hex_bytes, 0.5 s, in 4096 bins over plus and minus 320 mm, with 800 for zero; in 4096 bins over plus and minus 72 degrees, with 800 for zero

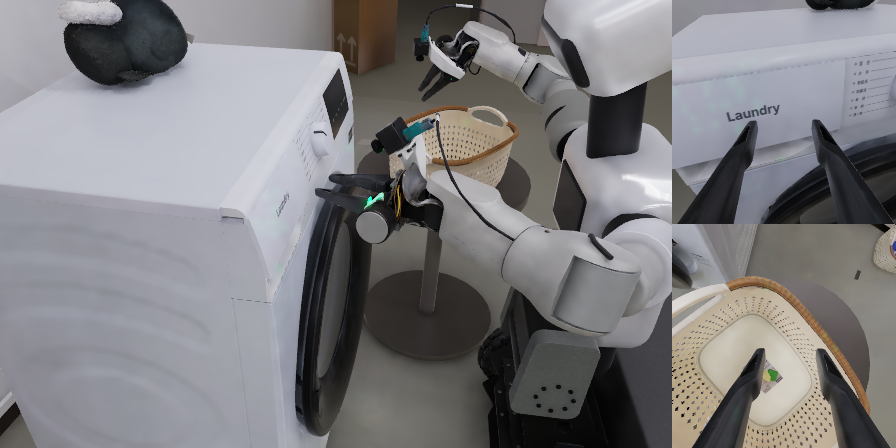R 190 455 1212, -56 81 18, -6 -26 96, 35. L -5 359 628, -89 7 44, 44 3 90, 40. Camera 1190, 0 56 83, 100 0 0

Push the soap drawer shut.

8008008008008008002057B67E4873805800807FFF
